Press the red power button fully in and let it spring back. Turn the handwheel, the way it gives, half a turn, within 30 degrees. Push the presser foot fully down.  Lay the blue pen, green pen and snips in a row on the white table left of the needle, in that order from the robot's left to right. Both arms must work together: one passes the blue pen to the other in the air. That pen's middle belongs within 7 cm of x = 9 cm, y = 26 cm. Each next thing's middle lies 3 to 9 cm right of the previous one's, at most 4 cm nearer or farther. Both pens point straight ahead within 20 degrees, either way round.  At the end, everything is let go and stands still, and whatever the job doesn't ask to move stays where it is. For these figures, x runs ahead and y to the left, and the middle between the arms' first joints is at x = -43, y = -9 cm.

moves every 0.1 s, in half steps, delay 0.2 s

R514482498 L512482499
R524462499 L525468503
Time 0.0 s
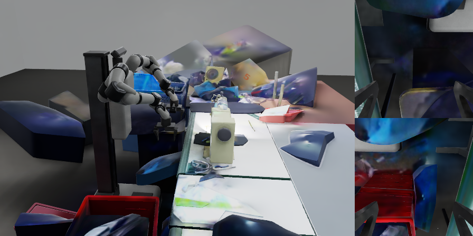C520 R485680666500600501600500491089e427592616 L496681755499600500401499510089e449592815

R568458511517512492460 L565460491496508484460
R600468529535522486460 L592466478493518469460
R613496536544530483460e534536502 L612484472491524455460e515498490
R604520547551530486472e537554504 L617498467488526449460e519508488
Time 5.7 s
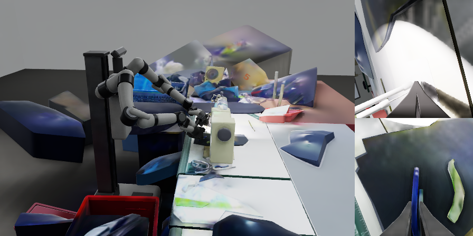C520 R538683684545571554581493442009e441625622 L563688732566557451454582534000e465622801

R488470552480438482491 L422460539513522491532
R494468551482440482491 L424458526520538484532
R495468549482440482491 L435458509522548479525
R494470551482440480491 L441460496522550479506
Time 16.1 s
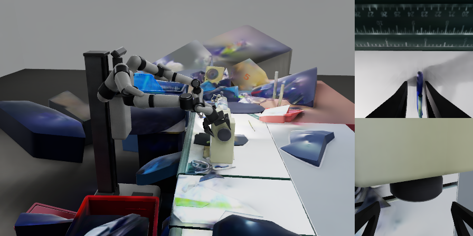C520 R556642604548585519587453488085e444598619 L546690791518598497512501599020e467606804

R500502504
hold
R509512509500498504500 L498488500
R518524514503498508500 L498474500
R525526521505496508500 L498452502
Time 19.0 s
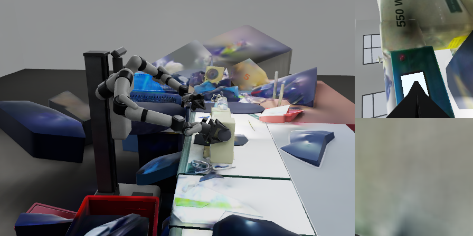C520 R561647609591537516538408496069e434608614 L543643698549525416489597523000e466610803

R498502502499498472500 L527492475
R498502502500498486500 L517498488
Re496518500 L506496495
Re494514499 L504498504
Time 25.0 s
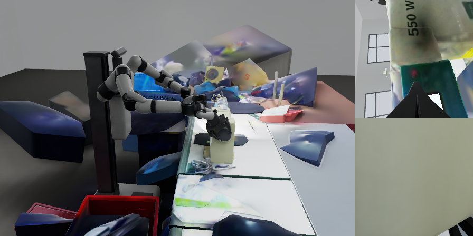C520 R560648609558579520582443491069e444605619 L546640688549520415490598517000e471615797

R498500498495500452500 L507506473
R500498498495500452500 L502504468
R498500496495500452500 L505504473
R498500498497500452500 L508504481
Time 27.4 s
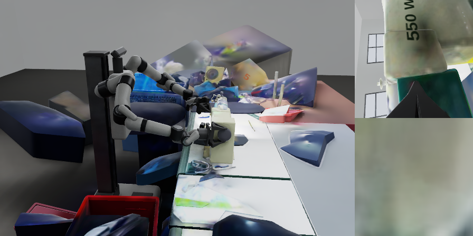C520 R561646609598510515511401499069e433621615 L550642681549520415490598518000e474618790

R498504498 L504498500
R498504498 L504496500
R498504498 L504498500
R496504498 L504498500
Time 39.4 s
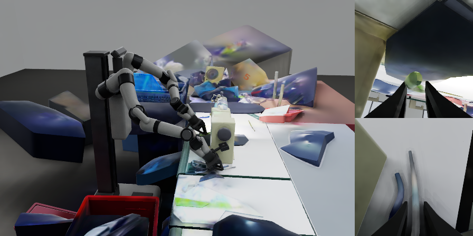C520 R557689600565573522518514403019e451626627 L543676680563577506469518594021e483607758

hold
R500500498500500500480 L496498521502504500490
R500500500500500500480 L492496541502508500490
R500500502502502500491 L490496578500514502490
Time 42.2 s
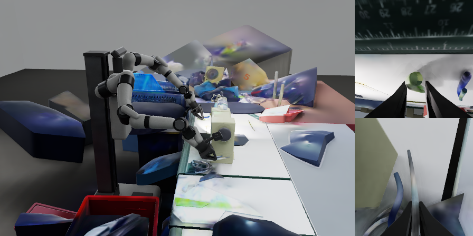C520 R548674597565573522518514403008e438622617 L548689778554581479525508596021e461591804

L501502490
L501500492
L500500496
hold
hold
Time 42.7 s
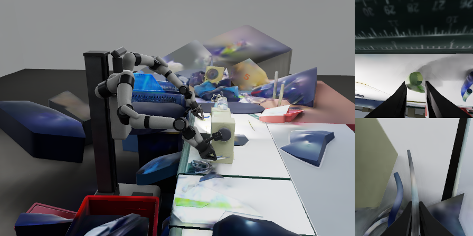C520 R548674597565573522518514403008e437622617 L548689777554581478526509596021e461591804

hold
R480498498 L500500498500500500514
R457494497 L500498500500500500514
R418494489498496502492 L500498500500500500513
R390496484498494502492
R388500504496492502492 L496484502
R427514512495494507492 L496484502
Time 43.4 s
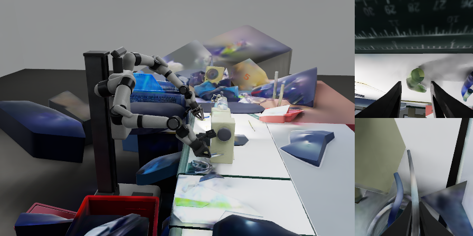C520 R538670599566571525520516403008e428619613 L548689777554581478526509596034e461591804

R451528528497494508492 L494472505
R452512523498496502492 L493484509
R448514576496490504492e443592514 L483470514
R439538623503488508492e448598520 L474456517
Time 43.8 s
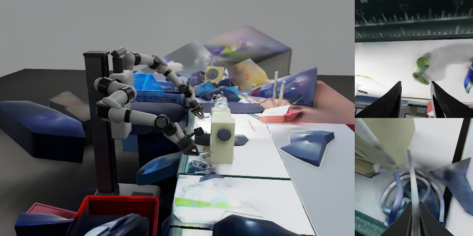C520 R527669600565572526522515404008e415611608 L548686776554581477528509596034e460590805

R461538639505490506492 L456434541502498500540
R492504628500492498492 L447424562502496500540
R507492636500488498492 L435436590502496500540
R509494636500488498492 L435448600502496500523
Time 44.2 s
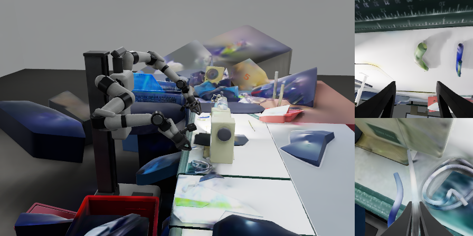C520 R518672624561574530529514405008e407626611 L541677779554581477528509596057e452583808

R515488633500490496492e547506503 L436462596502496500511
R522478630497490492492e556526514 L443466583
R529478634499492492492 L460472559
R531476633499492492492 L471480543
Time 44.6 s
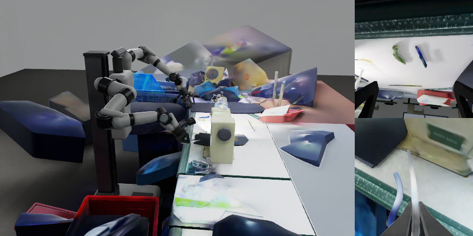C520 R517675652556575534536515408008e414626612 L529668796554581478527508596089e438575812

R533478637501492492492 L484492520
R533484637501492494492 L491498509
R534492639502494498492 L494502503
R529500656506496501492e564650718 L494502503
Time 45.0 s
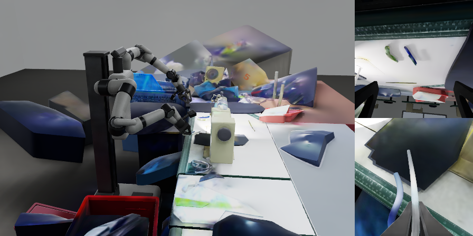C520 R521673678556575536543512410008e426641623 L525664803555581478526508596089e432573813

R530502682510494501492e564590700 L494500503
R537496675510496499492e558542663 L496500502
R541500650506496499492
R545506630
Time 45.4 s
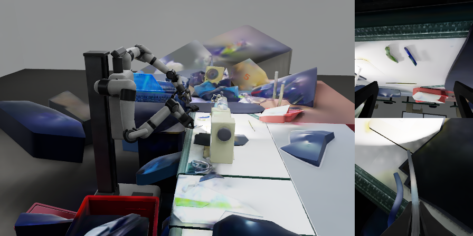C520 R526674702555575537546511412008e436664653 L524664803554581478526508596089e432573813

R551506631
R555498637 Le495506509
R554504623 Le495506509
R552506609 L498506502
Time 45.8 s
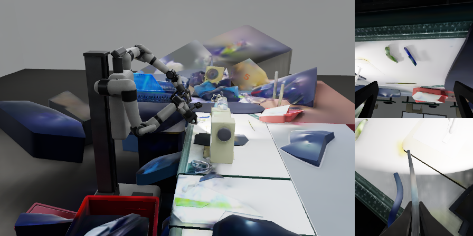C520 R534679733553575540547513413008e446664676 L524664803554581478527508596089e432573813

R547516579e525472564 L494508505
R541526558e516478553 L506496499
R528532539 L508494499
R523540522
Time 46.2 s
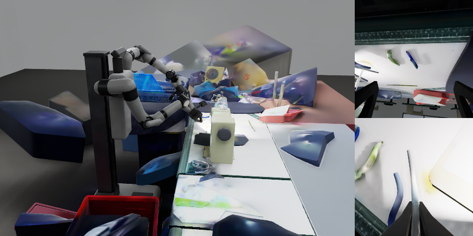C520 R543683751554575539547512412008e453658689 L523665803553582477527509596089e431574814

R517528504
R510516501e492504517
R504506504e490506517
R497506508
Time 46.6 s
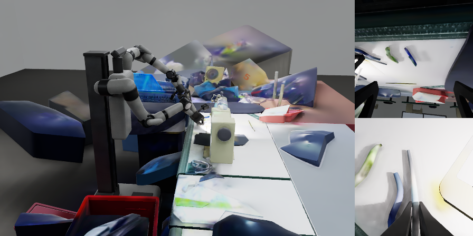C520 R546689755553575540547514413008e454656692 L524664803554581478526509596089e431574814

R498502504
R498502502
R498502502
R498504502
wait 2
R500498502500498500514
R500500502500498500512
R500500500500500500510
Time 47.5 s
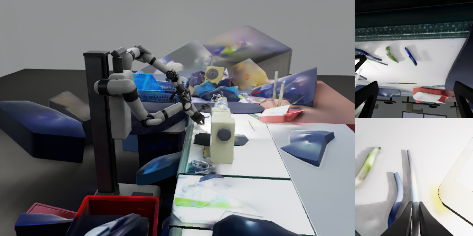C520 R547689755554574540547513413009e453657694 L524664803554581478527508596089e431574814

hold
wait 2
R495484494
R489470489
R482452484
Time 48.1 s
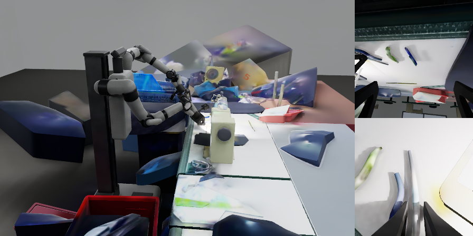C520 R547689755554574540547513413019e453657694 L524664803554581478527508596089e431574814

R476448483
R457450458501496494540e464532482
R439452438505494487540e445548458
R427474426505492487540
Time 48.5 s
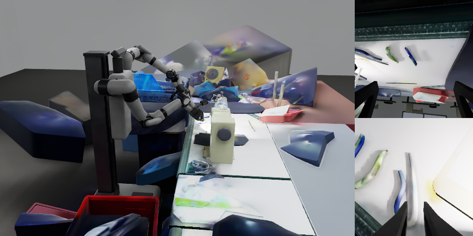C520 R545681752554574540547513413019e452658694 L524664803554581478527508596089e431574814

R425490426503492488537
R440496446501492490526
R456498465501494494511
R476502487
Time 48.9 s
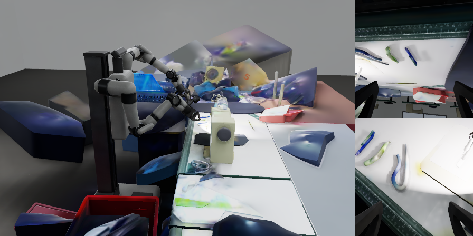C520 R532671737561565546553509416083e441667681 L524664803554581478527508596089e431574814

R490498497
R496500502
R496502504
R496502504
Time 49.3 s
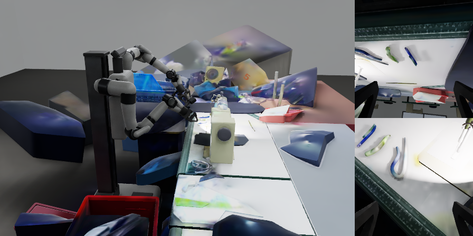C520 R528671734561564547555508417088e436669676 L524664803554581478527508596089e431574814

R498500504
R498500502
hold
hold
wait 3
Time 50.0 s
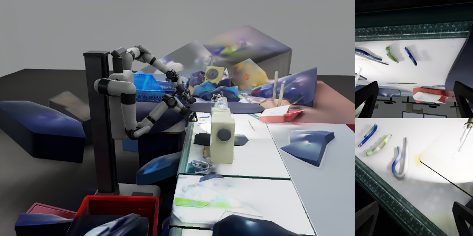C520 R528671734561564547555509417088e436669676 L524664803554581478527508596089e431574814

hold
hold
hold
hold
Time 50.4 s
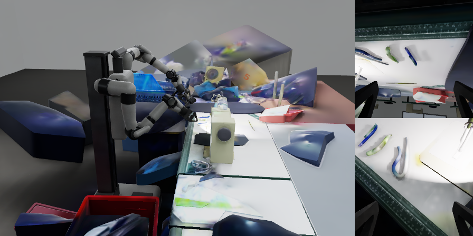C520 R528671734561564547555509417088e436669676 L524664803554581478527508596089e431574814

hold
hold
hold
hold
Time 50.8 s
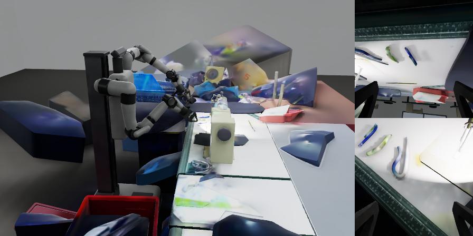C520 R528671734561564547555509417088e436669676 L524664803554581478527508596089e431574814

done
